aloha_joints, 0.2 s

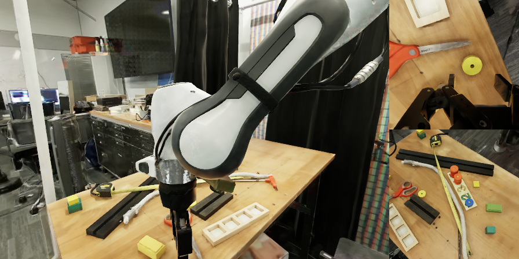R joints 26 2 6 -137 3 139 -31, 418 268 57, -2 2 -100, -87 50 3, 57. Camera 130 478 406, 71 -66 -24, -69 -73 -4
[0.455, 0.036, 0.101, -2.389, 0.060, 2.431, -0.543, 0.70]

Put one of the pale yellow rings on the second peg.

[0.466, 0.042, 0.105, -2.416, 0.017, 2.465, -0.478, 0.68]
